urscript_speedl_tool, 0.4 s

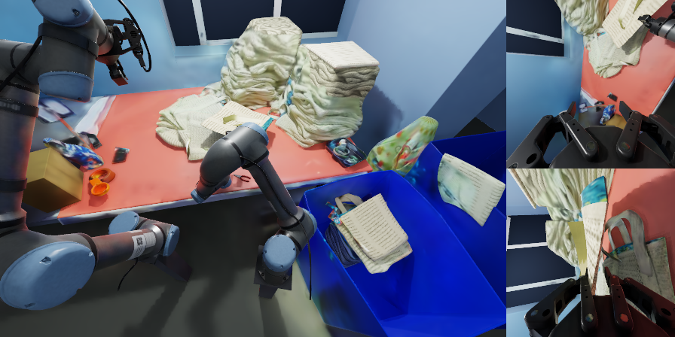R -118 810 906, 27 19 94, -9 98 -17, 32. L -418 285 646, -30 64 70, 26 76 -59, 87. Camera 980, 0 78 63, 100 0 0

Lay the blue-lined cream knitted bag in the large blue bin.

speedl(in_tool([0.000, -0.006, -0.002, -0.01, 0.01, -0.01]), a=5) # right
rq_move(255) # right
speedl(in_tool([0.000, 0.000, 0.000, 0.00, 0.00, 0.00]), a=5) # left
rq_move(0) # left
